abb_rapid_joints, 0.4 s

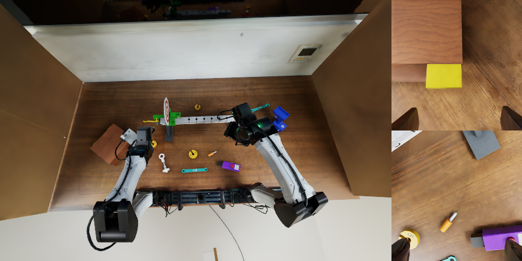R joints 20 79 77 -74 2 51, 267 -157 217, 24 5 -97, -48 -86 -16, 65. L joints -2 71 37 -25 -33 -47, 284 330 114, 43 53 -73, 81 -59 5, 56. Camera 40 22 909, 35 0 -94, -3 -100 -1
T_ROB_R: MoveAbsJ [19.9,79.0,77.0,-74.0,2.2,51.4], vmax, fine, tool0;
T_ROB_R: g_MoveTo 65.1;
T_ROB_L: MoveAbsJ [-2.0,71.3,36.9,-24.8,-33.2,-46.7], vmax, fine, tool0;
T_ROB_L: g_MoveTo 56.4;

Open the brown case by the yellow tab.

T_ROB_R: MoveAbsJ [-9.6,85.0,73.6,-78.4,-10.6,31.6], vmax, fine, tool0;
T_ROB_R: g_MoveTo 65.7;
T_ROB_L: MoveAbsJ [-1.5,71.3,35.3,-23.2,-35.5,-44.0], vmax, fine, tool0;
T_ROB_L: g_MoveTo 55.7;
